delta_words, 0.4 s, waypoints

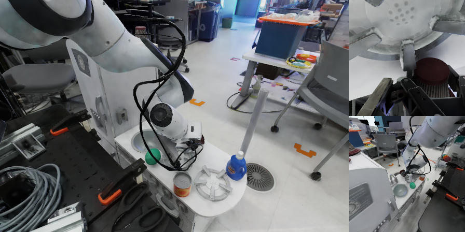R 88 567 578, 34 79 50, -62 -21 76, 52. Camera 595, 2 59 81, 100 -3 0

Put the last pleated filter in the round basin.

R up 51 away 1 ccw 1 tipright 1 close 40
